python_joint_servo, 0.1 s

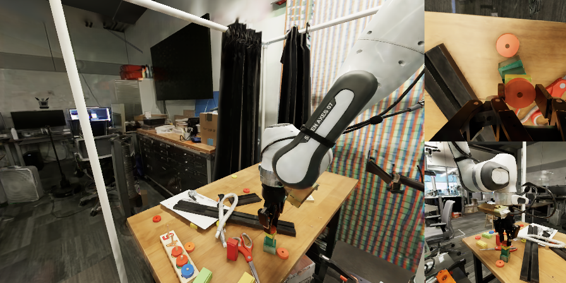R joints 3 -10 -1 -164 0 155 0, 360 14 91, -1 1 -100, -3 100 1, 36. Camera 114 478 511, 73 -64 -24, -66 -75 -3
arm.servo_j([0.055, -0.169, -0.018, -2.857, -0.005, 2.699, 0.006])
arm.gripper.move(0.036)

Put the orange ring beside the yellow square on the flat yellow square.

arm.servo_j([0.056, -0.177, -0.018, -2.871, -0.004, 2.708, 0.003])
arm.gripper.move(0.000)
